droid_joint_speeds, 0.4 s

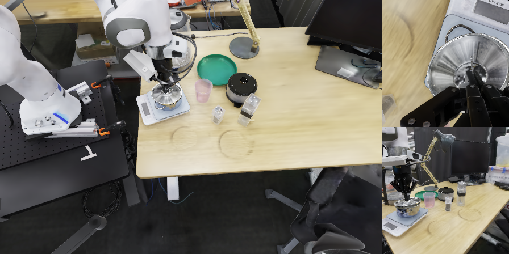R joints 0 2 -12 -151 -12 153 -22, 410 -105 111, -3 -12 -99, -33 94 -10, 4. Camera 332 -597 760, 15 42 -89, 94 -34 0

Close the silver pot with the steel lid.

[0.01, 0.00, 0.00, 0.00, 0.00, -0.01, 0.02, 1.00]
